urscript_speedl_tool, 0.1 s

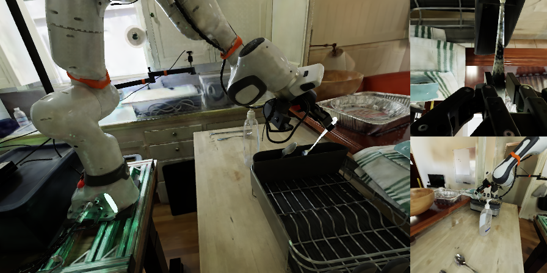R 346 280 568, 69 72 6, -8 -2 100, 20. Camera 514, -5 44 90, 99 10 0

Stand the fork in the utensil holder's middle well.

speedl(in_tool([0.040, 0.003, 0.020, 0.00, 0.00, 0.00]), a=5)
rq_move(255)
